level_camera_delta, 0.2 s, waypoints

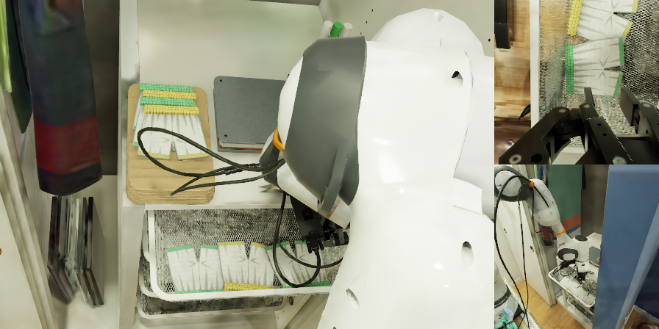R 314 877 480, 1 100 0, -22 0 98, 33. Camera 885, 17 81 57, 98 -20 0

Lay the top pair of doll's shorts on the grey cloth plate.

R464451498499453501501
